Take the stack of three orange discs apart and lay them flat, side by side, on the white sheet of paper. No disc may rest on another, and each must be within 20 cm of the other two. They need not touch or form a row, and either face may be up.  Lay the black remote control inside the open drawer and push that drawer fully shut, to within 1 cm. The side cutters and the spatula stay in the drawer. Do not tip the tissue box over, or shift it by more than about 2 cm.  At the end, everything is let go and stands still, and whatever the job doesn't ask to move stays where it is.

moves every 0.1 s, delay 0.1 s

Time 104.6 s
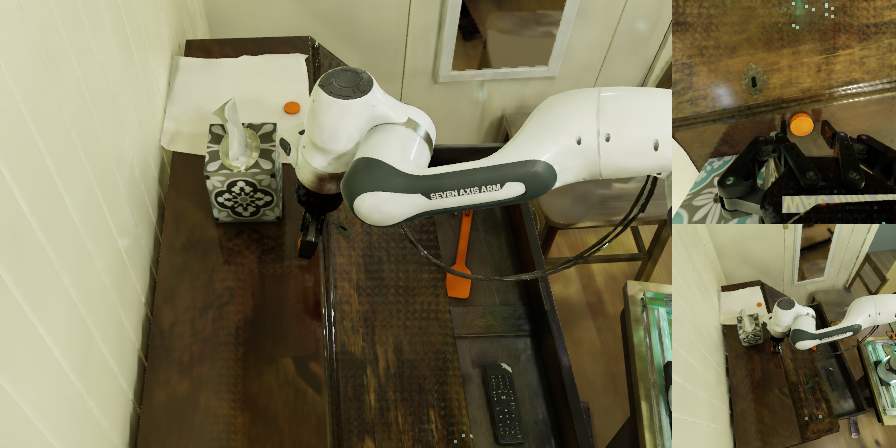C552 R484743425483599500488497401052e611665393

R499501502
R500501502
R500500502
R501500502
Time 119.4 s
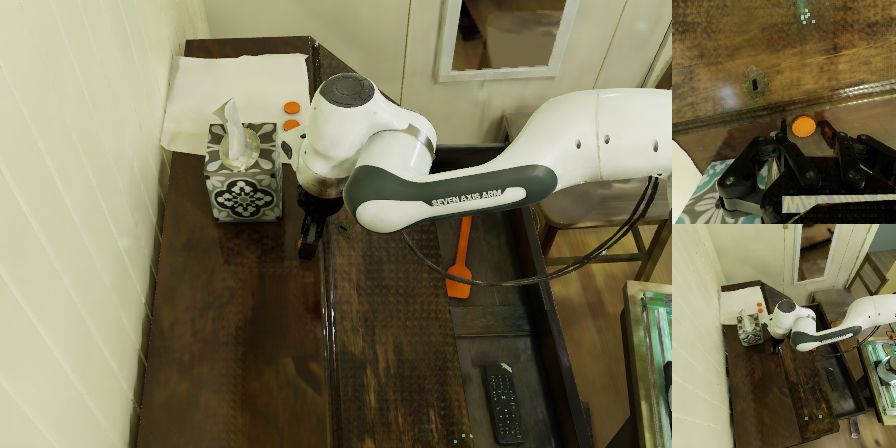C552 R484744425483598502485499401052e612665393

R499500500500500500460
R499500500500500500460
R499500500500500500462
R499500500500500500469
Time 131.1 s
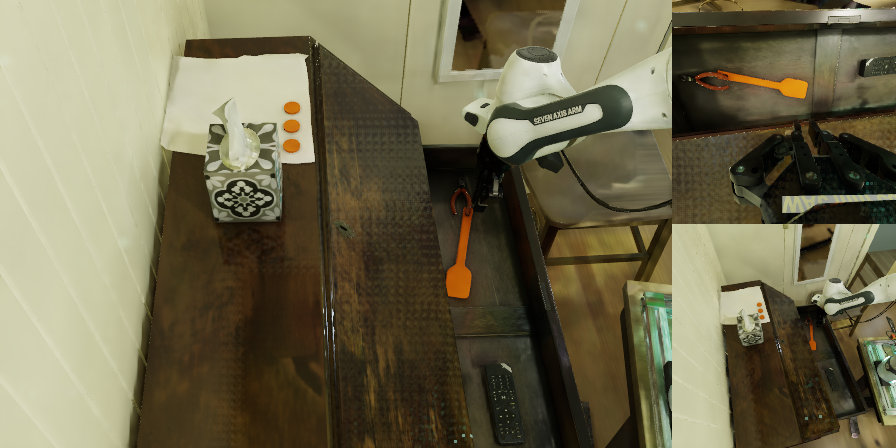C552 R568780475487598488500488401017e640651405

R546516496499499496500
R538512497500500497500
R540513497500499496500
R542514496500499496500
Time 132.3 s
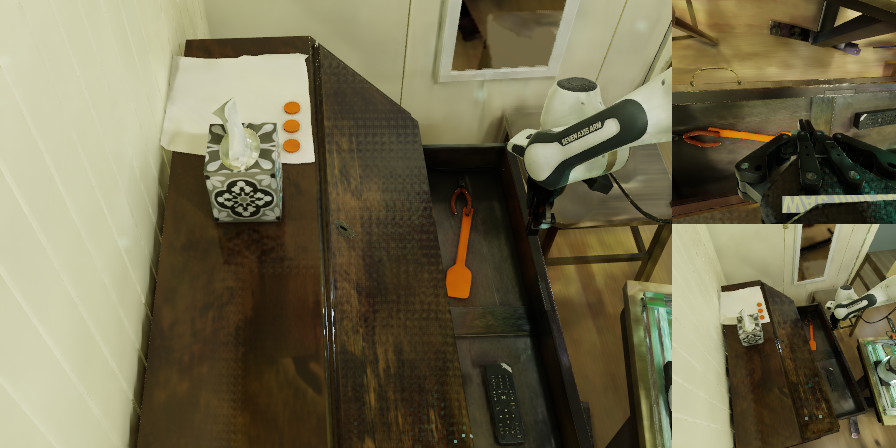C552 R598797471497599484503484401005e643651407

R545523499499498495490
R537518500499499496495
R533523501500499496500
R530529501500499496500
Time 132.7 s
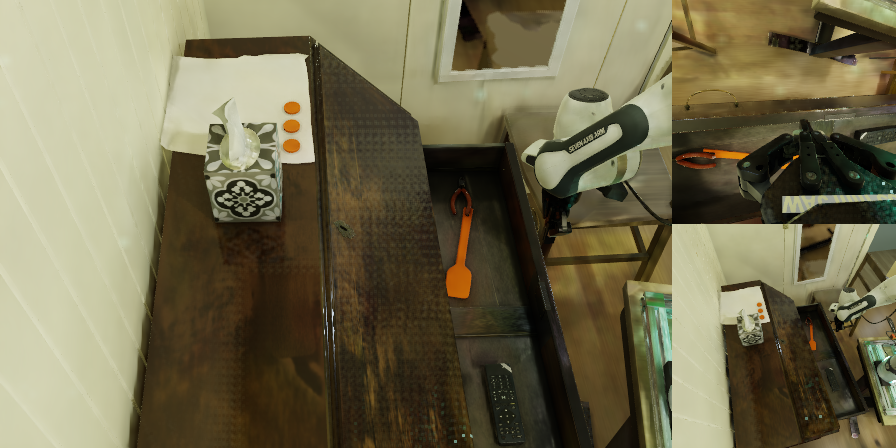C552 R608804470501598482504482402000e642653410

R522536501500499497500
R516541501
R506541501
R498539501
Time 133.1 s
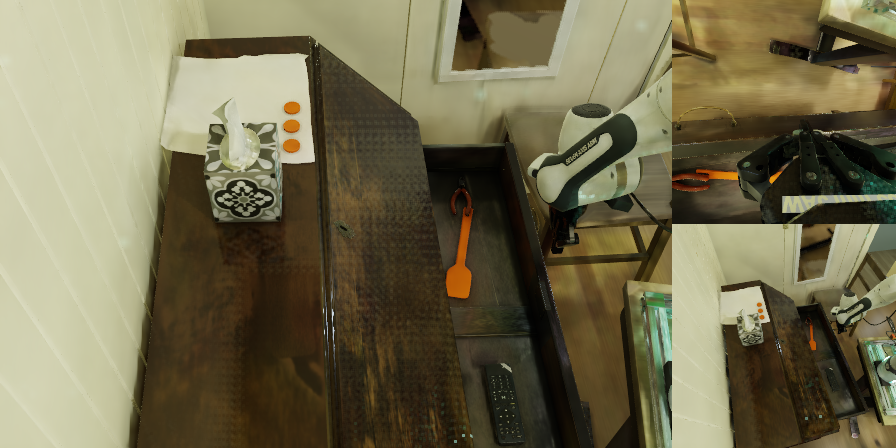C552 R614813470504598482506482402000e638656415

R490528503
R485517504
R481507505
R479502505
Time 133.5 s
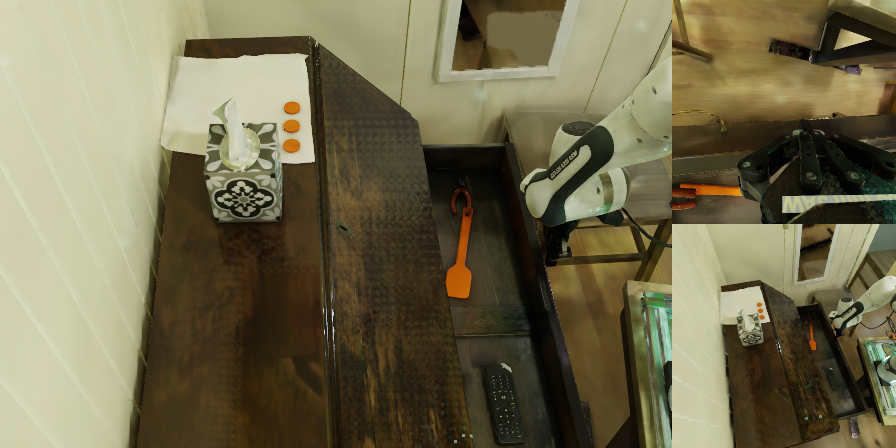C552 R612822469505598482507482402000e632661420

R470499504500503504500
R457499502500504507500
R444499501500505509500
R436499501500504511500
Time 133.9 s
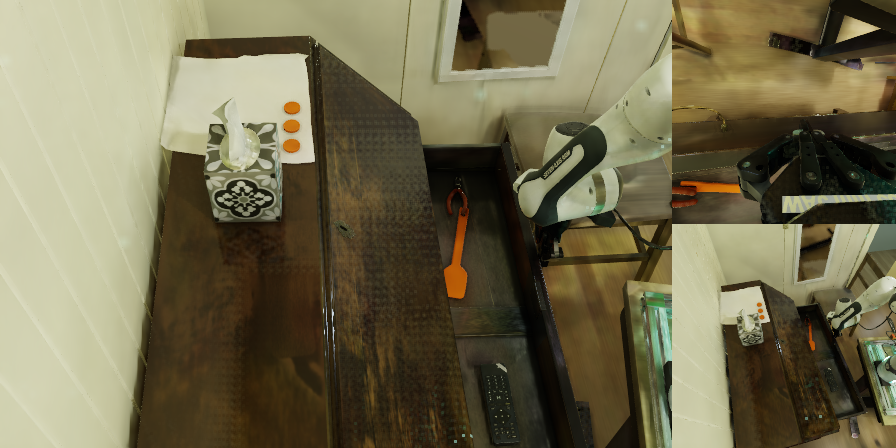C552 R607823469502598482506482402000e631662421

R440499501500503511500
R441500501499502511500
R442500501499503511500
R448500501499503510500
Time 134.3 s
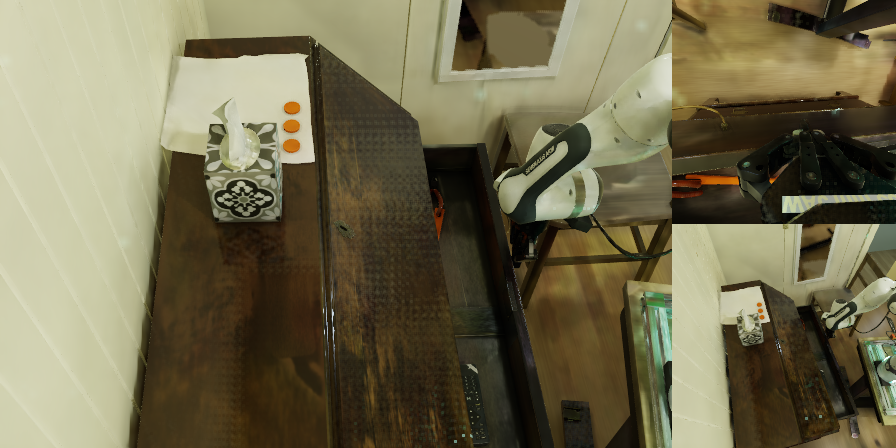C552 R591823468492598482505482402000e629664422

R446500501499503511500
R444501500499503511500
R447501501499502510500
R444501500499502511500
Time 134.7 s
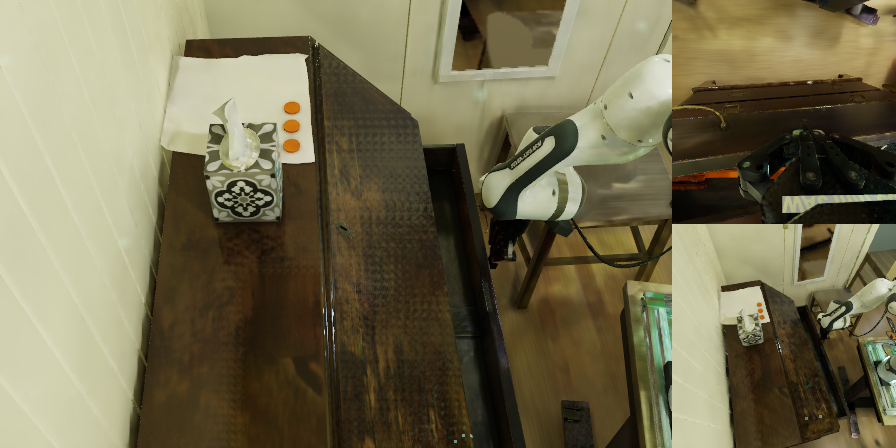C552 R579823468482597482505482402000e628666424

R444501500499503511500
R452501501499503509500
R458501501499502507500
R462501501499502506500
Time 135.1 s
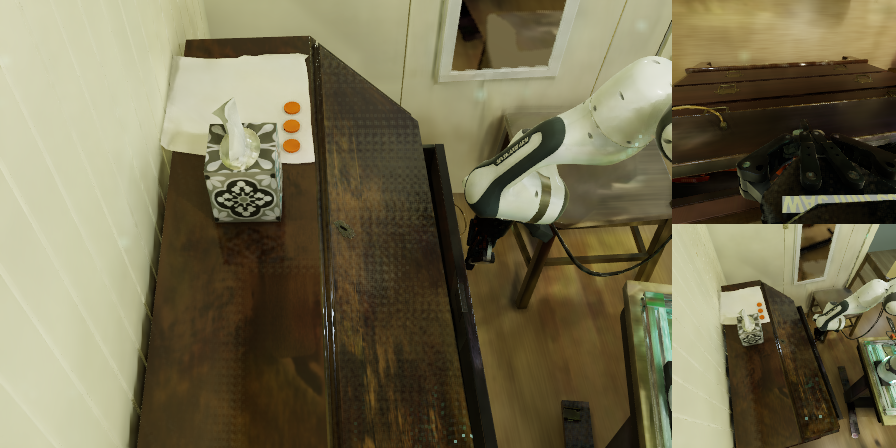C552 R566823467474595482505483402000e626669426

R465501501499502505500
R467501502499501504500
R472501502499501503500
R475500502499502502500
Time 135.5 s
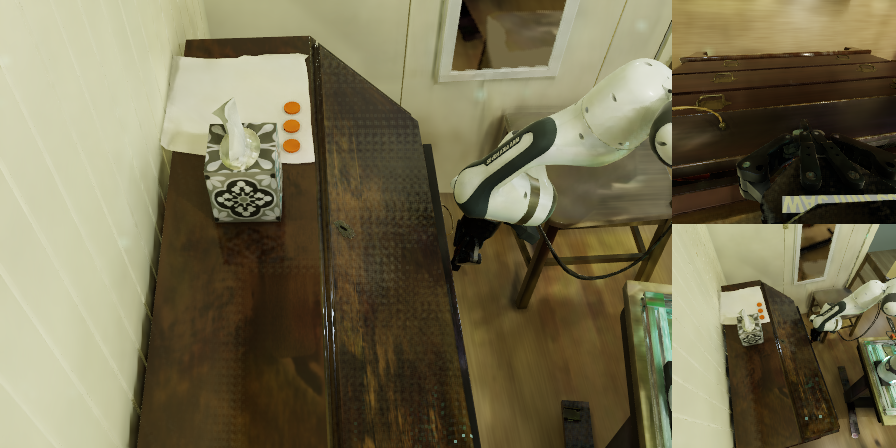C552 R559823467471594482506483402000e625671427

R476500502
R480500502
R479499501
R479499501
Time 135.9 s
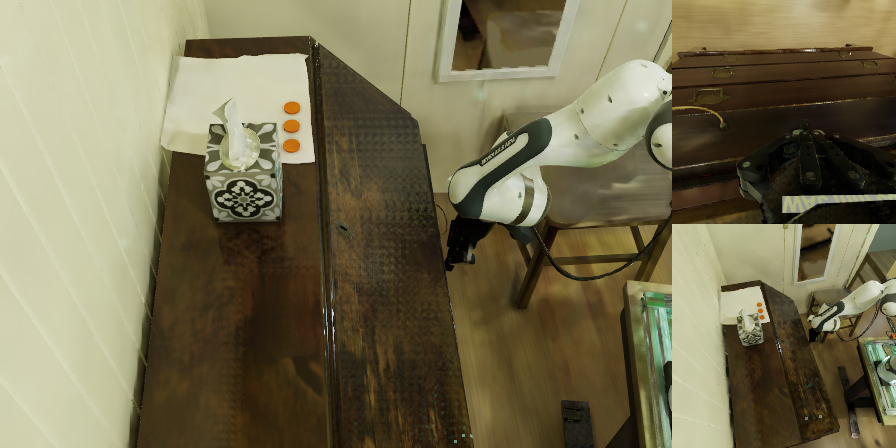C552 R556824467470594481506483402000e624672428

R480498501
R479498500
R478499500
R480499501
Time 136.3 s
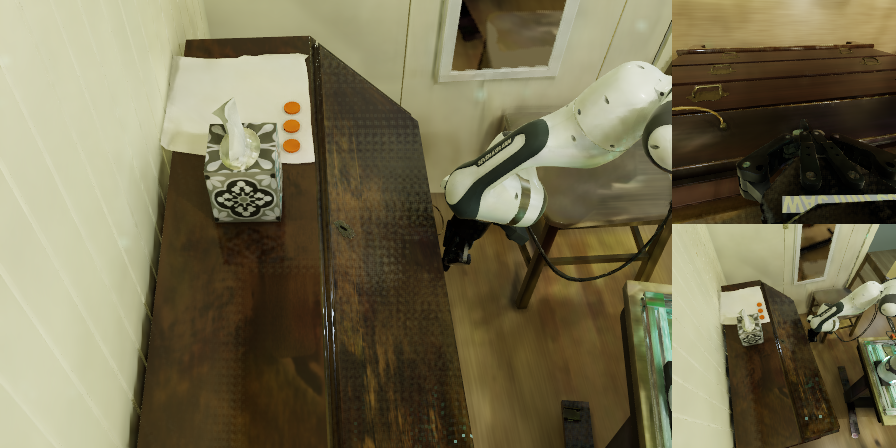C552 R554824467469593482506483402000e623673428

R483499501
R486499501
R488499501
R489499501
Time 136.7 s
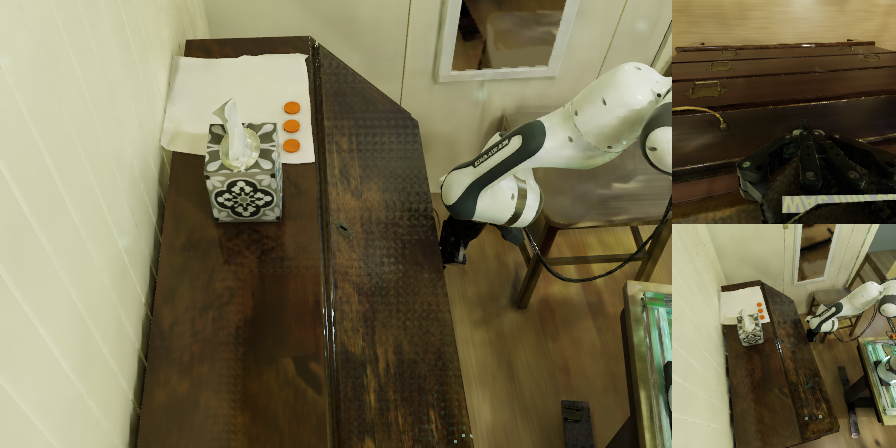C552 R552824467469593482506483402000e622673428

R489499501
R490499501
R493499501
R496499501
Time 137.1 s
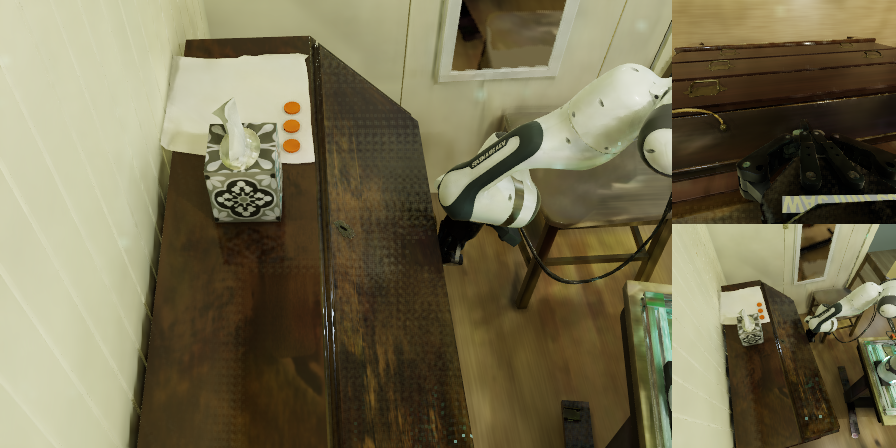C552 R550824467469593482504482402000e621674428

R496498501
R496498501
R496498501
R496498501
R496498501
R496498501
R496498501
R496498501
R496498501
R503497502
R511495502
R524485503500499501531
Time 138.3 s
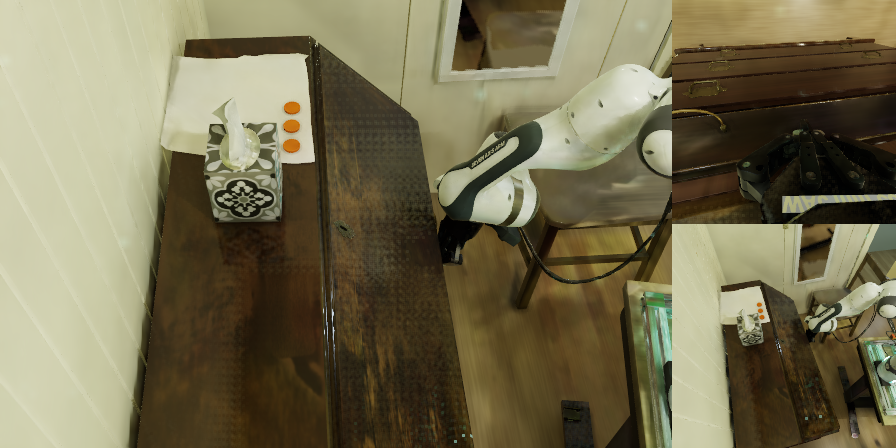C552 R550824467469593481504482402000e621673428

R536475504500499501531
R547464504500499501540
R555457501500499500540
R553460496500499500540
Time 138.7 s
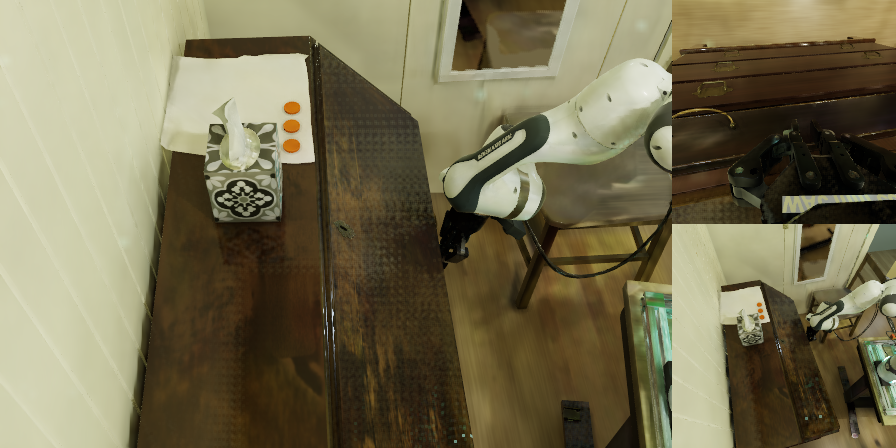C552 R553819470468593482503482402027e624671427

R548466492500498500540
R538478489499498499538
R531487489499498499528
R526494490499498499519
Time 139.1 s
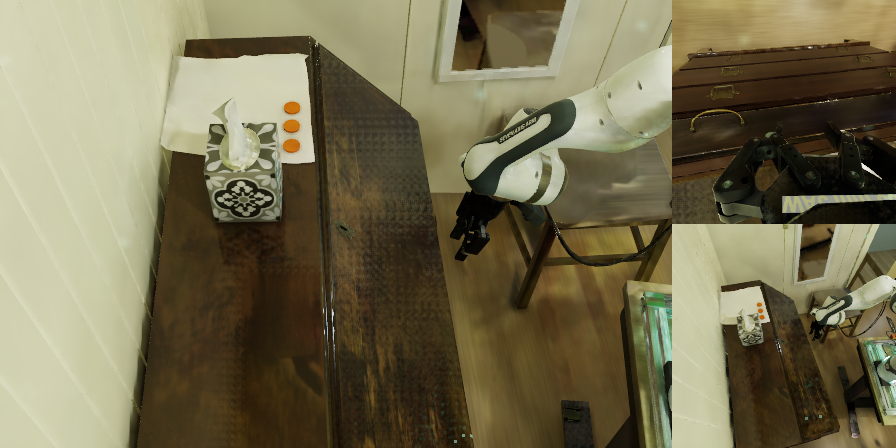C552 R560811471468593482503482402066e630664423

R524497492500498499509
R523498493
R523497493
R520496495
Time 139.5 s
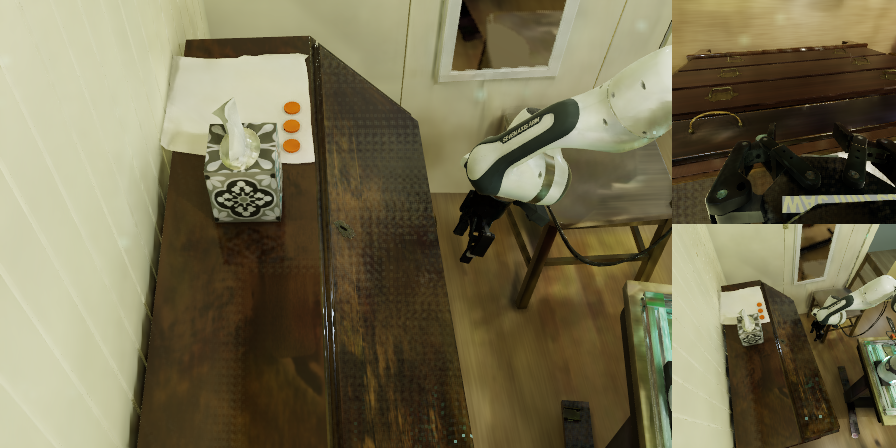C552 R562810470468593482504482402080e631663422

R515496496
R508497497
R502499497
R498500498
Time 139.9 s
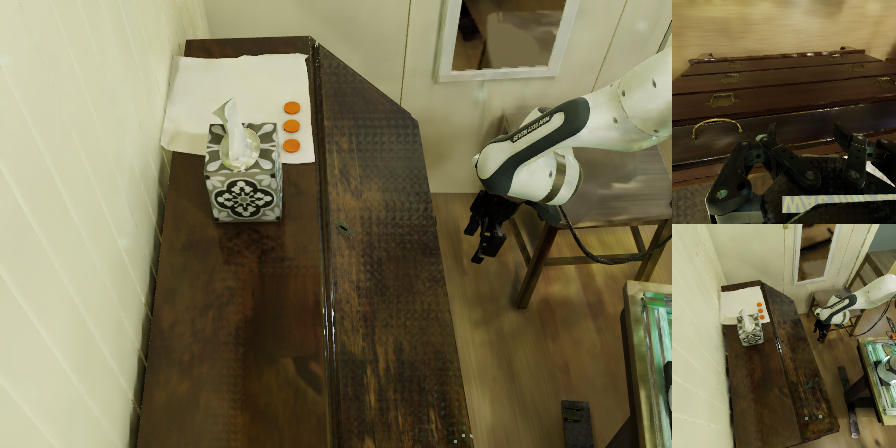C552 R567809469469593482504483402080e633661420

R496501499
R496502500
R496502500
R496502501
R497502501
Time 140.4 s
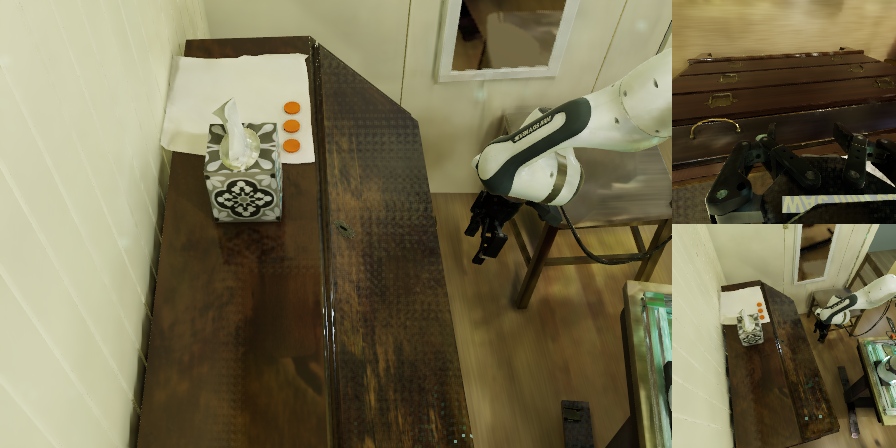C552 R567809468469593482505482402080e633660420

R497502502
R498502502
R498502502
R498502502
R498502502
R498502502
R499502501
hold
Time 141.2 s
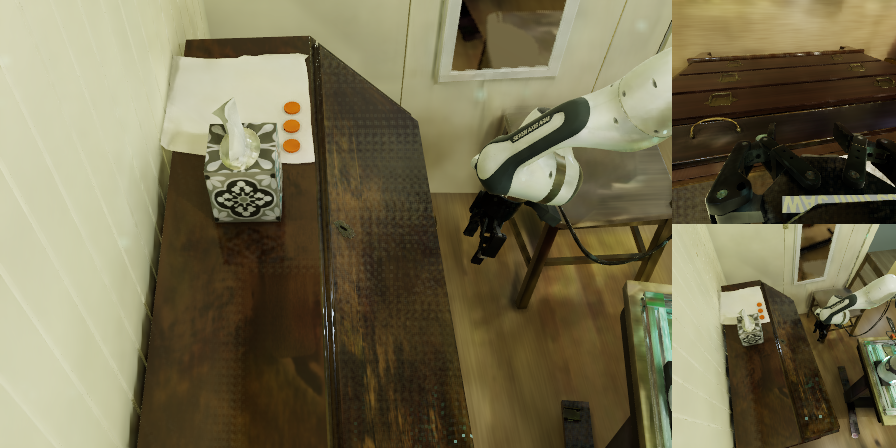C552 R567809468469593482505482402080e633661420

hold
hold
hold
hold
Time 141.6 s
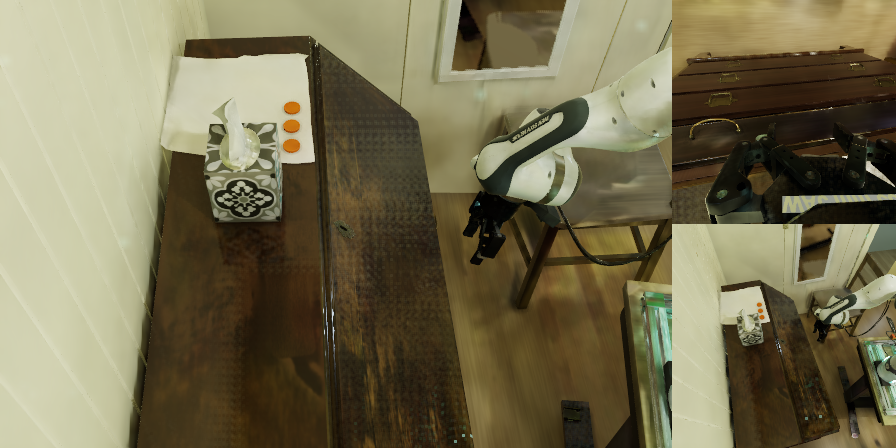C552 R566810468469593481505482402080e633661420

hold
hold
hold
hold
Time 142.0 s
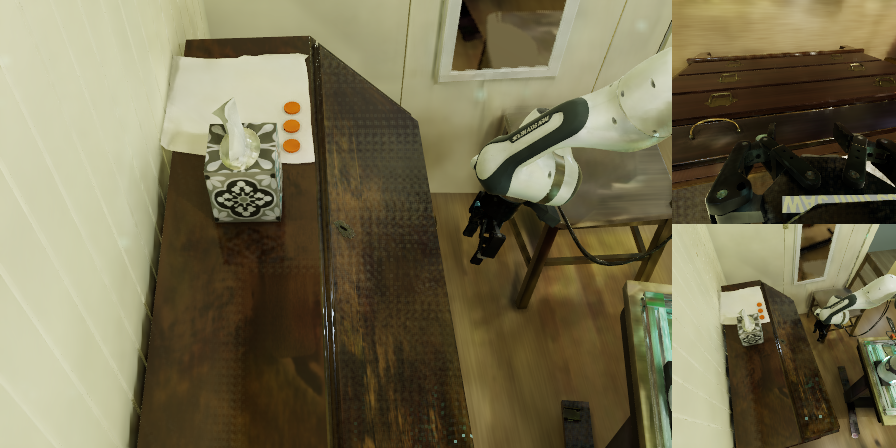C552 R566810468469593481505482402080e633661420

done
